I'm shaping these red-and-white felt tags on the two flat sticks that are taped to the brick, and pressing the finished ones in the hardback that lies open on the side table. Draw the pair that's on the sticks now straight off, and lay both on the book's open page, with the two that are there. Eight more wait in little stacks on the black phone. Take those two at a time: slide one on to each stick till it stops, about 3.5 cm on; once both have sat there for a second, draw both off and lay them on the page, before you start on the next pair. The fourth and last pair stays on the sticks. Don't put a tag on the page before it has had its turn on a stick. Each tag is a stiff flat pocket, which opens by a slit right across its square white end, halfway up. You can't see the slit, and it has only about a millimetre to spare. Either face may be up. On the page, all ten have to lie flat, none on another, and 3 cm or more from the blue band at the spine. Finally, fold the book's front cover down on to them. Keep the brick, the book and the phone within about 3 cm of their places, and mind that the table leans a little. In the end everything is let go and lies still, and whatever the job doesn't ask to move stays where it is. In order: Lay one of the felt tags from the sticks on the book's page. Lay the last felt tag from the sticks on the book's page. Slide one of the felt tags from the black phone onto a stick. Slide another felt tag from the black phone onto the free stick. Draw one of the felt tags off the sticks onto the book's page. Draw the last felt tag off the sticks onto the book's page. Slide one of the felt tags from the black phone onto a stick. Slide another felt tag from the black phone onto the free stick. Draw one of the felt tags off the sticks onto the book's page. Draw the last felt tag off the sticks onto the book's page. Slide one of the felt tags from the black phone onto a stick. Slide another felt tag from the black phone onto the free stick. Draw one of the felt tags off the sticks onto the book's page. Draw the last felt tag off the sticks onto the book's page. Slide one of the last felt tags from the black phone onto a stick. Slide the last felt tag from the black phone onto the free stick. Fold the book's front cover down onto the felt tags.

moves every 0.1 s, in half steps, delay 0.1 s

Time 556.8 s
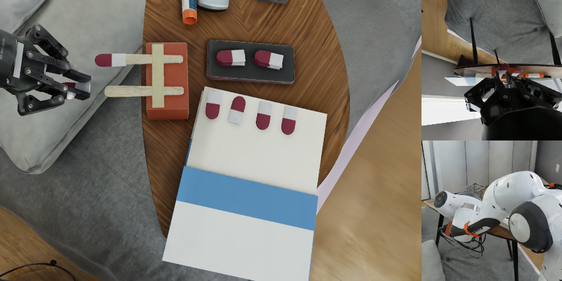C574 R457644310565576501498500600025e387550201

R498522503503494507490
R502522504503496507490
R499520504503496507490
R495518504501494506490
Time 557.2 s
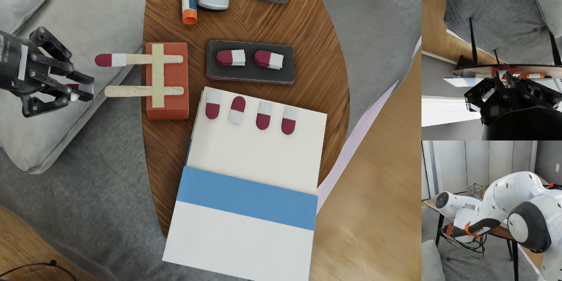C574 R459645309565576502498500600025e387550201

R491518503500494507490
R488516504500494507490
R488516504502494508490
R488516504502494508490
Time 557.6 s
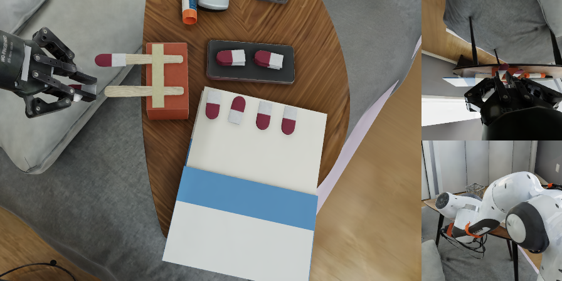C574 R459645310565576502497500600025e387550202

R489514502500496507490
R491512499500496507490
R491508499498498506490
R494504498
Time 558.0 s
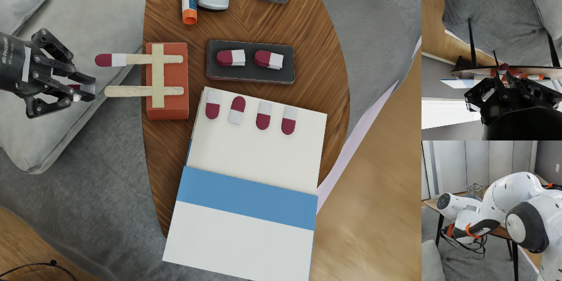C574 R458647310564577503496499600025e387550202

hold
hold
hold
hold
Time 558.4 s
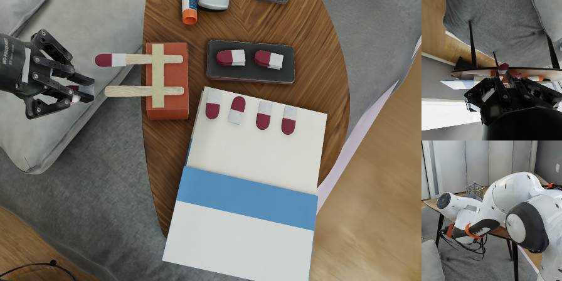C574 R458648310563578503495500600025e387550202

R506498502
R511498502500498500490
R517498504
R521498504501496498490
R522498503
R524500504
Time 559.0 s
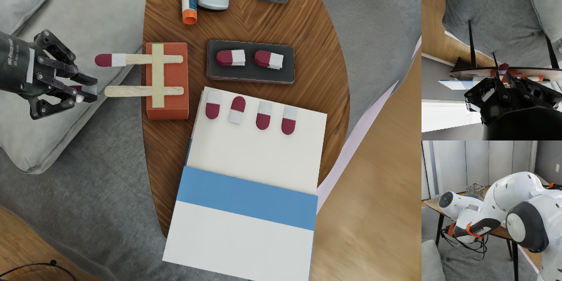C574 R459648310562579505494499600024e387550202

R517500504
R512500503
R507500504
R505500503
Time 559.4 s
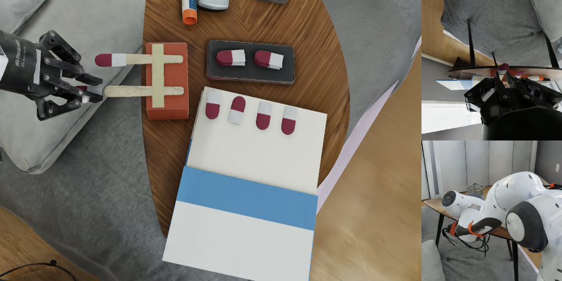C574 R461648310561579506493498600024e387550202

R505500503
R505500503
R505498503
R505498503
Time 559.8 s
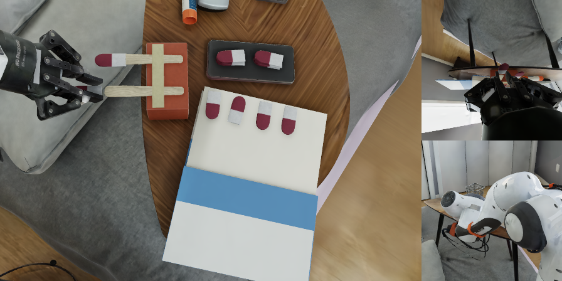C574 R461648310562578505493499600024e386550202

R505496503
R505496503
R503494502
R502496501
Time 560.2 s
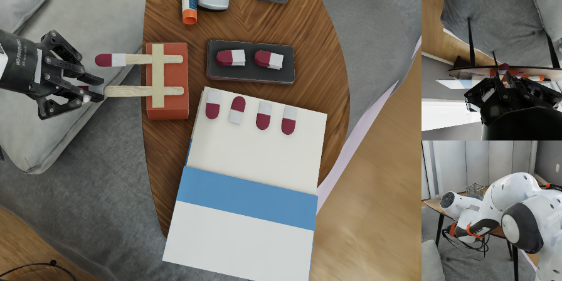C574 R462648311563578505493499600024e385551204

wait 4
R501500498
R503500499
R507500500
R507500500
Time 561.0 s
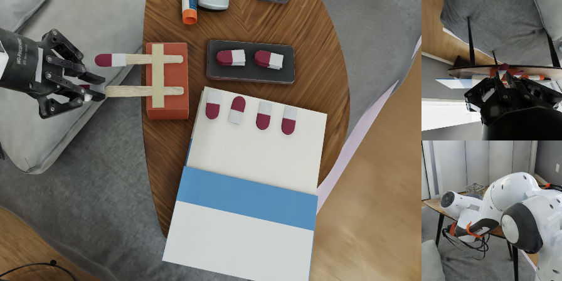C574 R462648311563578505493499600024e385551204

R509500501
R511502502
R508502503
R506500502
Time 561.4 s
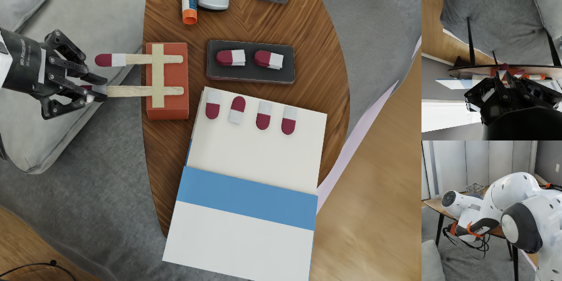C574 R463648310562578505494498600024e385551204

R503500502
R503500502
R503500502
R503500502
hold
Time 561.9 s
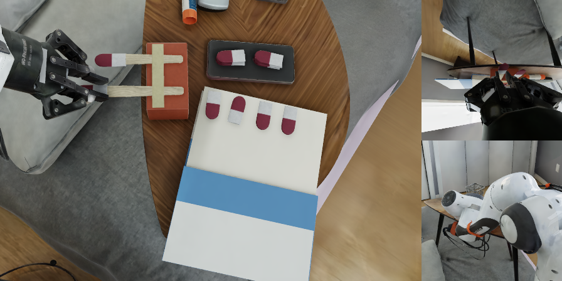C574 R463648310563578505494499600024e385551204

hold
hold
hold
hold
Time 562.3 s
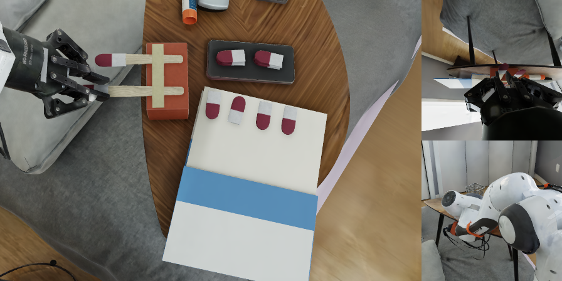C574 R464648311563578505493499600024e384551205

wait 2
R510500499
R521502501
R519502500
R523502501
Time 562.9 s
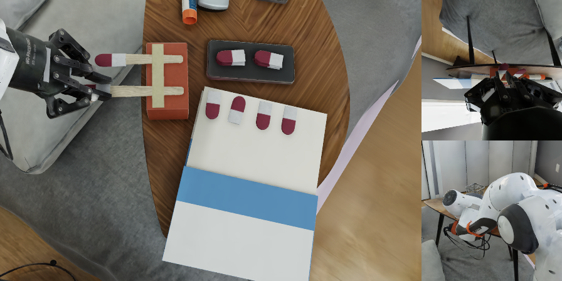C574 R465648311562578505493499600024e384551206

R521502501
R521502501
R516502501
R516502501
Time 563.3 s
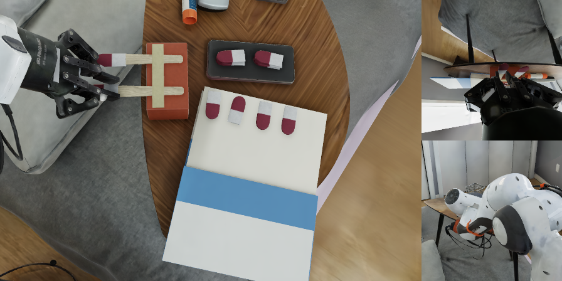C574 R468648311562578505493499600024e382551208

R516502501
R519502500
R517502499
R512500500
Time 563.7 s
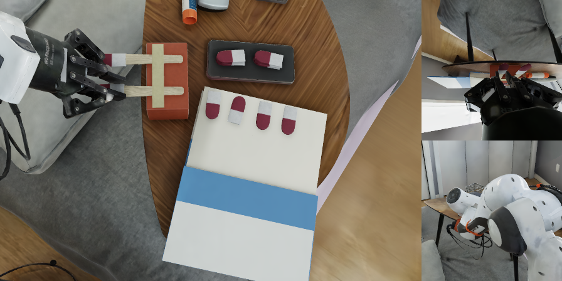C574 R470648311562578505493499600024e381552210

R507500500
R507500500
R507500500
R507500500
R507500500
R507500500
R507500500
R507500500
R507500500
R507500500
R507500500
R507500500
R507500500499500497516
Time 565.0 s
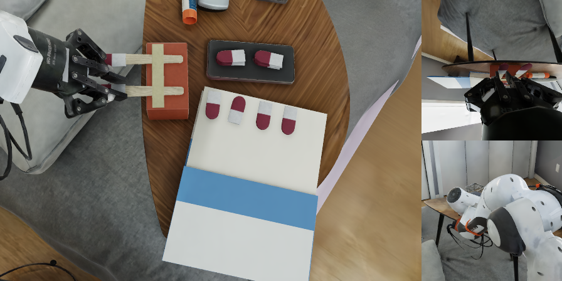C574 R471648311562578505493499600024e380552210

R507500500499500497516
R507500500499500497516
R506500499498500499508
hold
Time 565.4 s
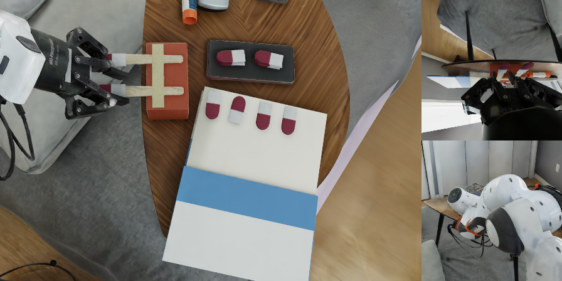C574 R472648311563578505493499600041e380552211

R496500502
R493500503
R494500501
R496500499
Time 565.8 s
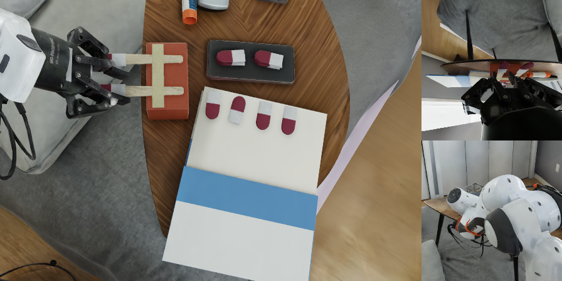C574 R472648311563578505493499600040e380552212

hold
hold
R499484497
R499468497
R498456513
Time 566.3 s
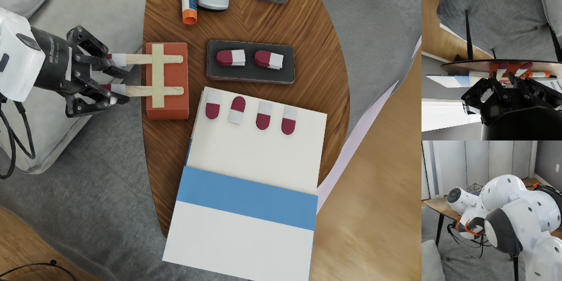C574 R472647312563578505493499600040e380552212

R495450530
R489462543499502502500
R490478544
R496490538497504498500
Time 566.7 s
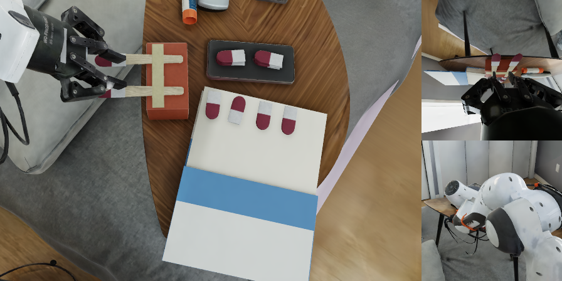C574 R471641316561579507492497600040e379552212

R502500530496506495500
R505502525494506494500
R506500516494504494500
R506498513496504495500
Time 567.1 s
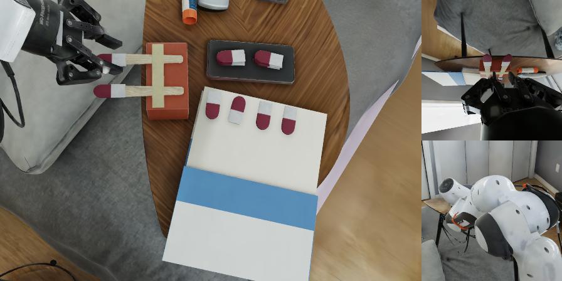C574 R470641322561579506493497600040e376554217

R506496513498504496500
R505496515
R505496515
R505498510
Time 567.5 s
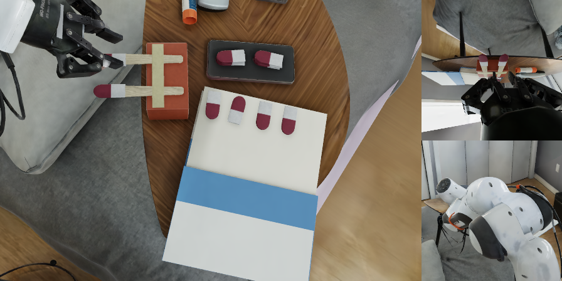C574 R470641324562578506494497600040e374555220

R504498505495504497500
R504498501495504497500
R504498498
R504498498
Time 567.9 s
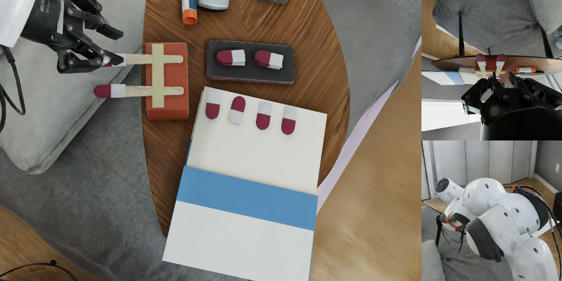C574 R470641325562578505494498600040e374556222

R504498498
hold
hold
hold
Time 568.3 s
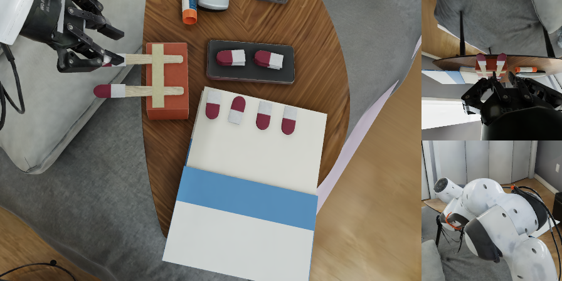C574 R470640325563578504495499600040e373557223

hold
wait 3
R498512499
R497522498
R497530498
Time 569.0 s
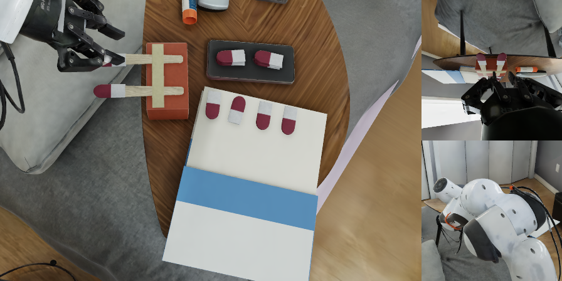C574 R470641325563578503496500600040e373557224

R497534498
R496534499
R497534501
R496532502506498502500
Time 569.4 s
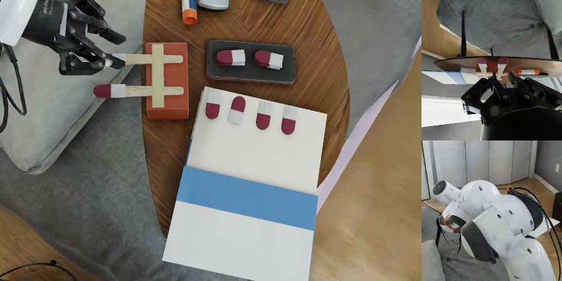C574 R470644325563577501496502600040e372558225

R496530502506498502500
R497528501506498502500
R496522502506500502500
R496518502506500502500
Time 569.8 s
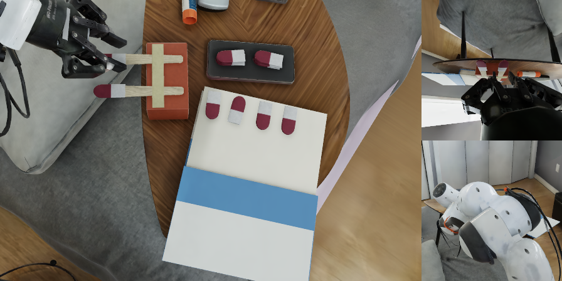C574 R470646325563577501496503600040e372559226

R496514502509500501500
R498512503509498501500
R498510503509498501500
R497510501506500502500
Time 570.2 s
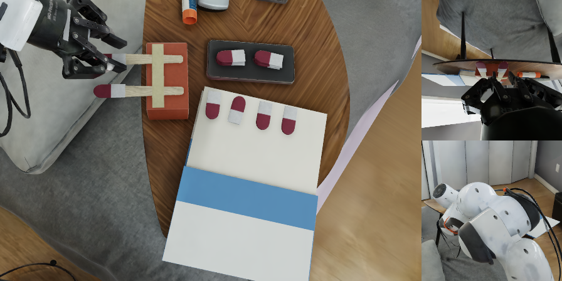C574 R470647325563578501496502600040e372559227

R498510499
R497506498
hold
hold
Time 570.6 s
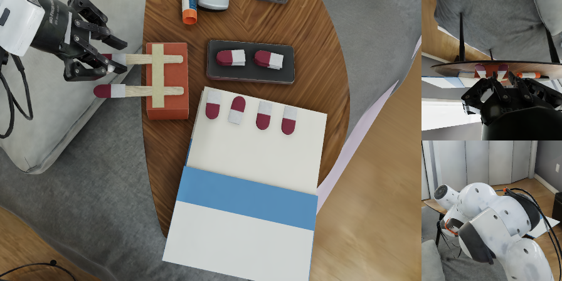C574 R470648325563578503496500600040e372559227

hold
R498496499
R498496499
R498496499
R498496499
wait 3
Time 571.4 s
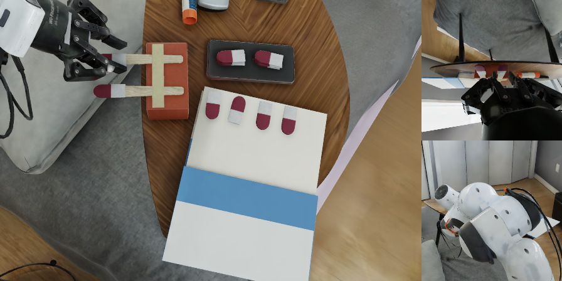C574 R470648325562578503496499600040e372559227

hold
hold
R501500498498498499460
R501500498498498499460
R501500498498498499464
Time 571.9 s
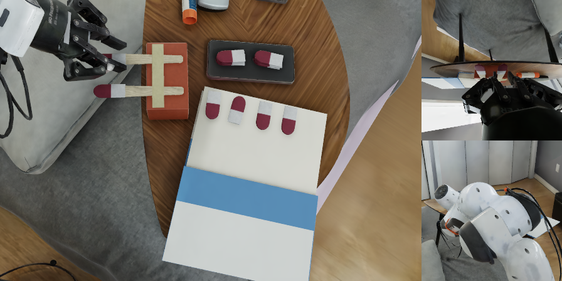C574 R470648325562578503496499600031e372558226

R501500498500500500474
R501500498500500500475
R501500498500500500475
R501500498500500500475
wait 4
R488498500
R477498499
R465498499
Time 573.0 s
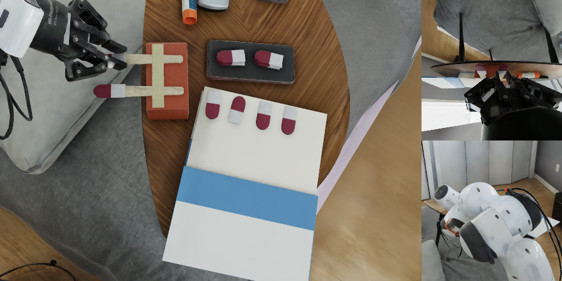C574 R469648325563578503495500600025e372558226

R458498499
R456496495
R456496495
R457494493
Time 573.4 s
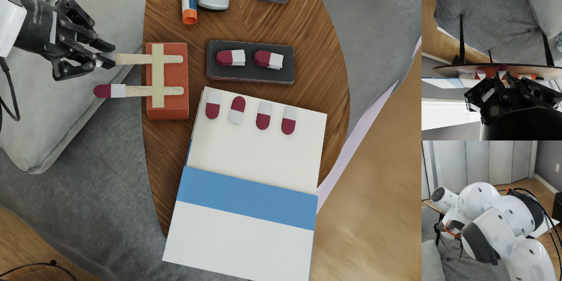C574 R464648325563578504494500600025e371557224

R457492493
R469470492502496501490
R483450493502490501490
R520450487503482502490
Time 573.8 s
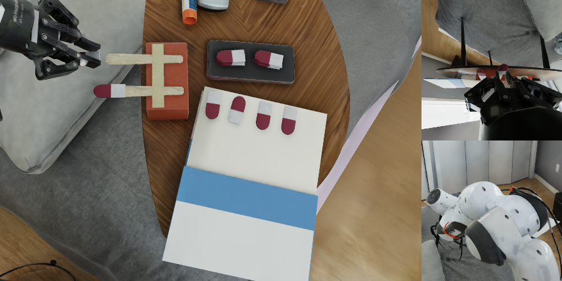C574 R459646325564577505492500600025e372555220

R553460482504476505490
R572474478502472504490
R582486480504468505490
R588496483503468502490
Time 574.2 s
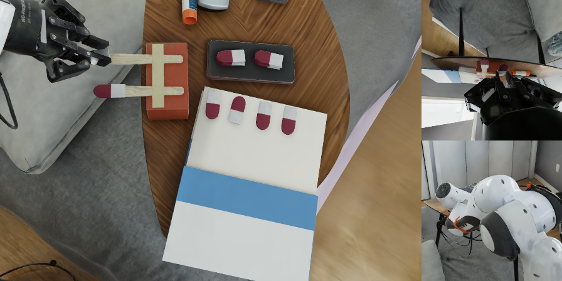C574 R466641323562577512481499598025e378553213

R590500487503466502490
R569500493502474501490
R568500494502474501490
R572500499503474499490
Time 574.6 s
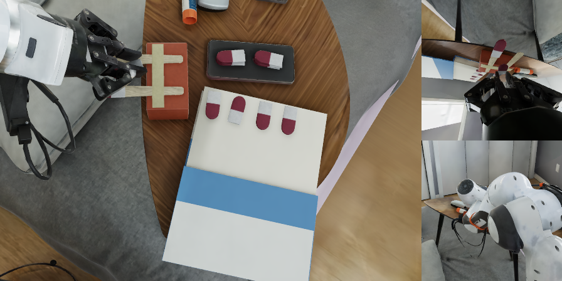C574 R479641318559578522466498594025e383552211

R584502500503470499490
R575504499503476499490
R582506496502476497490
R585510498502474497490
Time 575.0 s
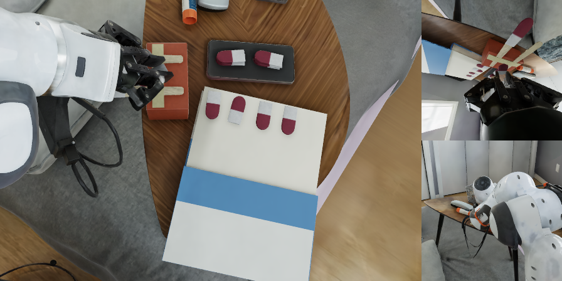C574 R489640316554578532454496588025e386553211

R595512498502470497490
R583512497501476496490
R592512498501476496490
R595512500501472496490
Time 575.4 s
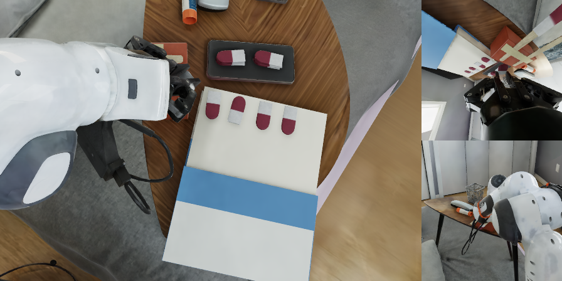C574 R499640313549577540441495581025e391554212

R606516502501468498490
R589518503499478497490
R592524503500476500490
R591528507501472503490
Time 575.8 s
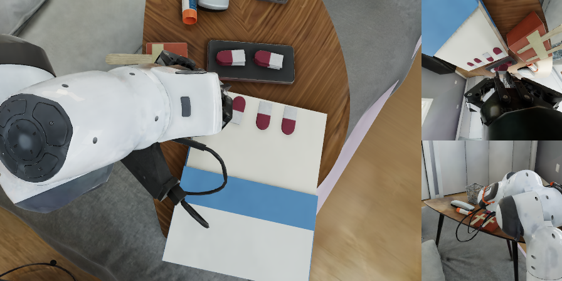C574 R512639310545576548429498570025e398556213

R598530507502468504490
R610530503504466505490
R618532503504464505490
R613532507504464505490
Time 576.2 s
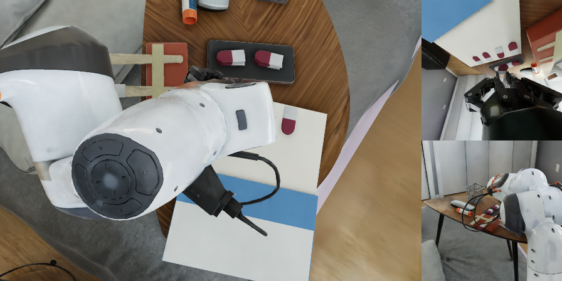C574 R522640308537576553419498559025e405559214

R614532508507462504490
R615532511508462505490
R609532512508464505490
R604536513508468505490
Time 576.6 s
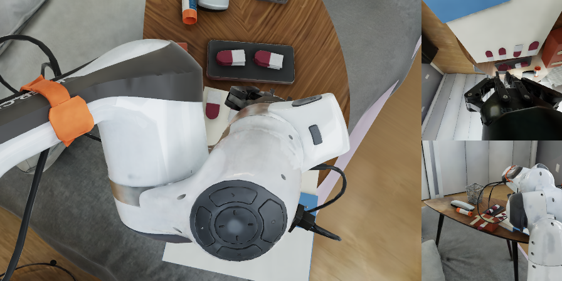C574 R534640304525577558409498542025e415564215

R594538516509470504490
R583540519511474505490
R572538521511478505490
R561534521511484505490
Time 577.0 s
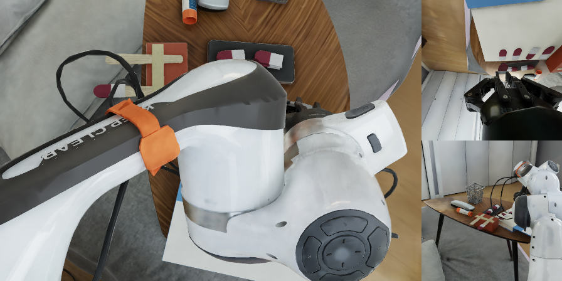C574 R544642303516577561404498528025e426572216

R549536520511490505490
R537538520510494507490
R528542519510496507490
R523542515510496507490
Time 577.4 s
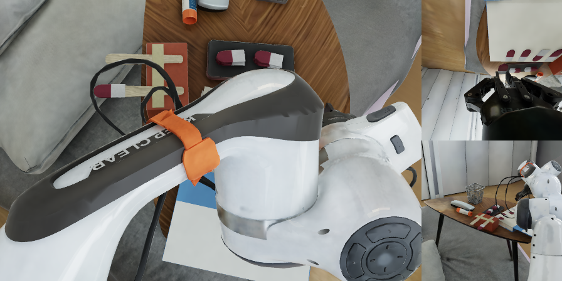C574 R549645303513577562403498523025e432578216

R523542513510496507490
R521542511510496507490
R520536510510498507490
R520532510510500507490
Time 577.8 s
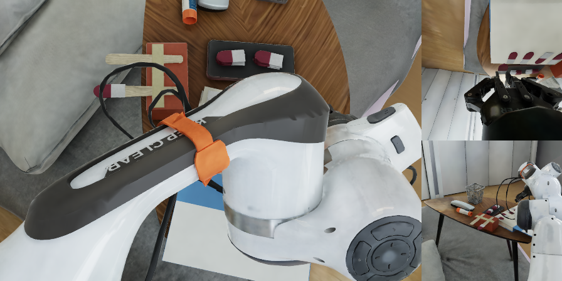C574 R550647304512577563402498521025e433580217

R517526511510500507490
R517524511510500507490
R515522510510500507490
R515524510510500507490
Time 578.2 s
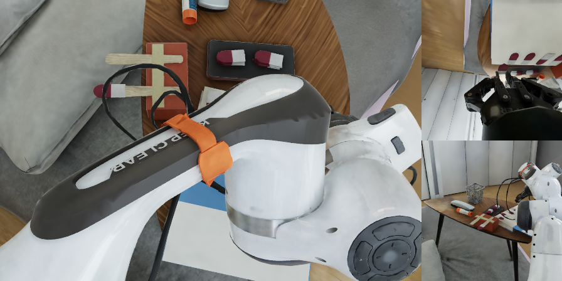C574 R550648304511577563402498520025e434581217

R514524507508500505490
R513520506505500503490
R508510505
R501500506
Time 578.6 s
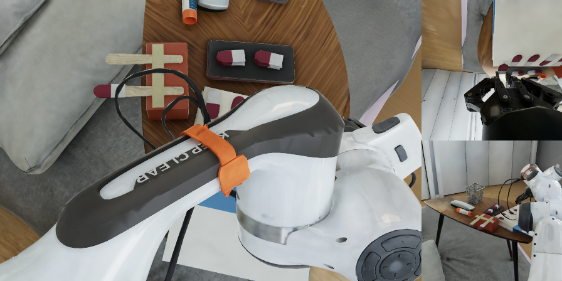C574 R552651304510575566402495520025e436584217

R497494505
R496492502
R497496498
R495500497
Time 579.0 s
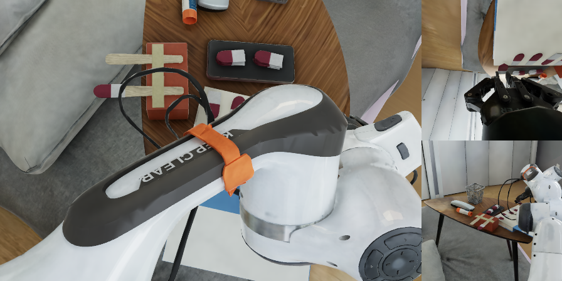C574 R553651306510574566402495520025e437586217

R496502495
R496502495
R496502495
R496502495
R496502495
R494514494
R494524494499502502490
R494528494
R496526495498504499490
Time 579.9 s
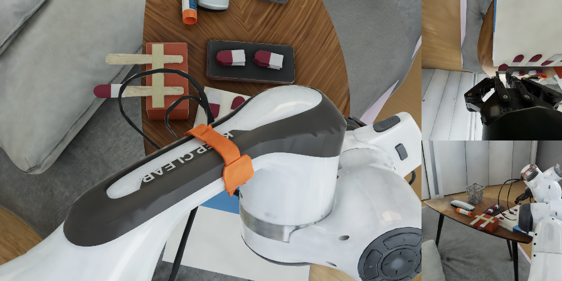C574 R552652305509575566402494520025e437586217

R499524497
R504522498
R503520499501504496490
R504518501501504496490
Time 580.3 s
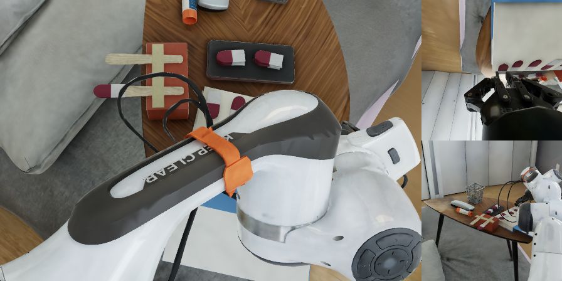C574 R551656304508575565402493521025e437586217

R505518503501504496490
R505512503502502494490
R507508504502502494490
R508506503502502494490
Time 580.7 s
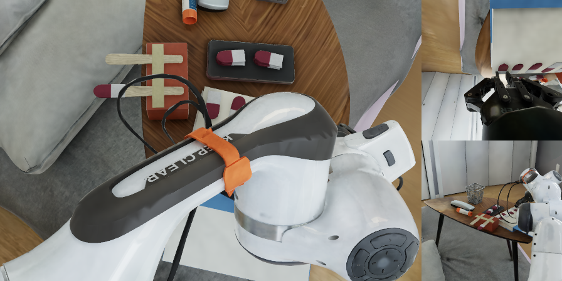C574 R551658304508576565403492521025e437586217

R508504503502502494490
R508504503502502494490
R507504504502502494490
R505502503
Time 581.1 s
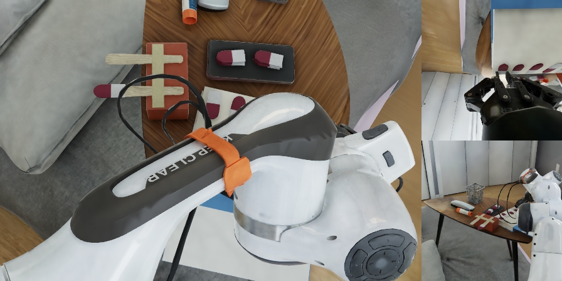C574 R551658304509576565403493522025e437586217

R502502504
hold
hold
hold
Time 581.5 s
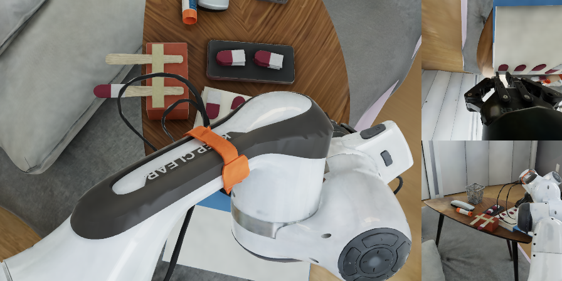C574 R552659305511575565403495522025e437586218

hold
R498498499502500501514
R498500499502500501507
R498500499502500501507
